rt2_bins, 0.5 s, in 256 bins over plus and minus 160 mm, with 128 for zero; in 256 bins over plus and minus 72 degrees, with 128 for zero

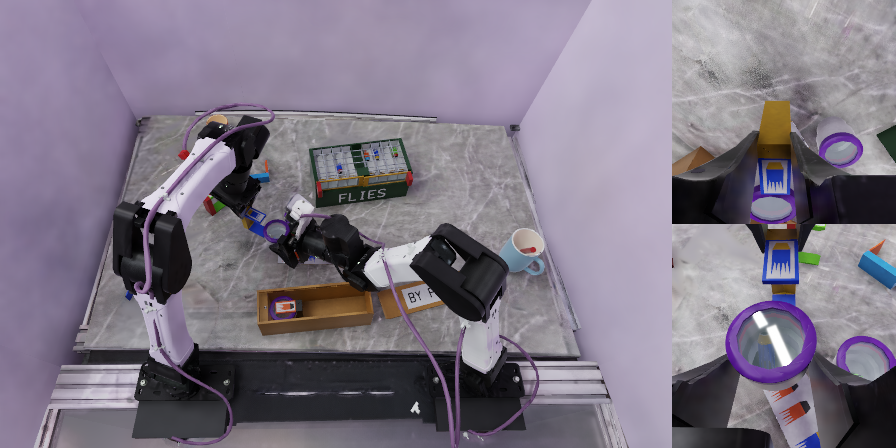R 304 118 106, 48 85 -22, 87 -49 0, 57. L 361 206 141, 16 28 -95, 87 -50 0, 26. Camera -164 16 965, 51 -3 -86, -1 -100 2

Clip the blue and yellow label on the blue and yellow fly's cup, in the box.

0 127 128 127 128 128 129 210 123 126 127 127 127 128 255
